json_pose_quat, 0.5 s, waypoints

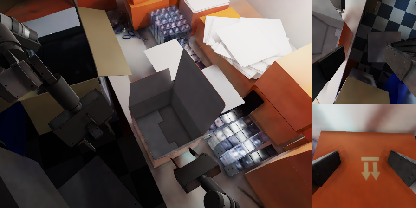R 491 -163 74, 21 74 -64, -96 27 0, 86. L 281 41 328, 1 -34 -94, -100 0 -1, 70. Camera 266 -227 958, 33 33 -89, 71 -70 0
{"right": {"position": [0.491, -0.163, 0.074], "rotation": [0.337, -0.547, 0.722, 0.256], "gripper": 0.086}, "left": {"position": [0.281, 0.041, 0.328], "rotation": [0.120, 0.697, -0.696, 0.126], "gripper": 0.070}}

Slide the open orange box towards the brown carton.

{"right": {"position": [0.495, -0.141, 0.075], "rotation": [0.341, -0.553, 0.713, 0.263]}, "left": {"position": [0.283, 0.042, 0.325], "rotation": [0.118, 0.701, -0.693, 0.124], "gripper": 0.068}}
